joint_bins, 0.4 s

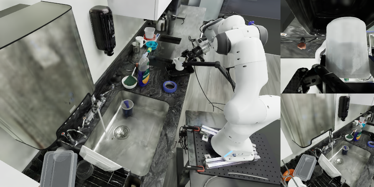R joints -72 47 -20 -85 67 86 -137, 248 -598 131, 81 36 -47, -39 92 2, 71. Camera 422 471 867, 9 -68 -73, -99 -14 0

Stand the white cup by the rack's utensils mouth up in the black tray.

127 136 129 131 131 130 125 89
